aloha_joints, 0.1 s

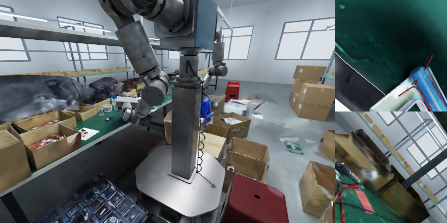R joints 86 -87 27 44 -92 -143 -1, 254 -446 288, 94 0 -33, 0 100 0, 162, tips -100 4 163, -213 -171 119, -192 -197 120, -52 -80 41, -35 -101 42. L joints -75 -109 -105 53 -104 -66 -18, 343 99 27, 9 -2 -100, 99 -11 9, 97, tips -107 35 153, -154 138 146, -131 158 149, -47 84 39, -29 104 39. Camera -275 735 401, 45 -81 -37, -88 -48 0
[-1.302, -1.906, -1.838, 0.926, -1.810, -1.148, -0.306, 0.58, -0.107, 0.035, 0.153, -0.154, 0.138, 0.146, -0.131, 0.158, 0.149, -0.047, 0.084, 0.039, -0.029, 0.104, 0.039, 1.501, -1.524, 0.475, 0.760, -1.604, -2.497, -0.017, 1.00, -0.100, 0.004, 0.163, -0.213, -0.171, 0.119, -0.192, -0.197, 0.120, -0.052, -0.080, 0.041, -0.035, -0.101, 0.042]

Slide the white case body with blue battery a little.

[-1.321, -1.898, -1.847, 0.876, -1.822, -1.161, -0.278, 0.57, -0.107, 0.035, 0.154, -0.154, 0.138, 0.146, -0.130, 0.158, 0.149, -0.047, 0.084, 0.038, -0.029, 0.104, 0.039, 1.501, -1.524, 0.475, 0.760, -1.604, -2.497, -0.017, 1.00, -0.100, 0.004, 0.163, -0.213, -0.171, 0.120, -0.192, -0.197, 0.120, -0.052, -0.080, 0.041, -0.035, -0.101, 0.042]
